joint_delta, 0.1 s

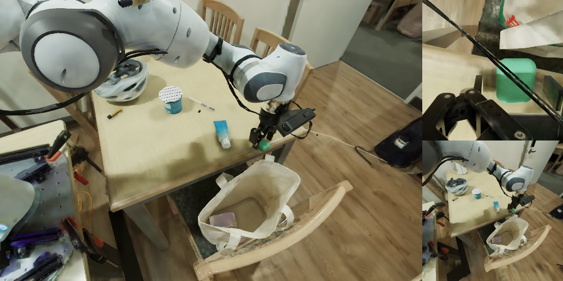R joints -2 74 -9 -53 7 123 -106, 752 -108 18, -5 -5 -100, -99 -14 6, 71. Camera 355 -420 605, 31 55 -78, 87 -49 1

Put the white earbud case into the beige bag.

R501498499496497498501495
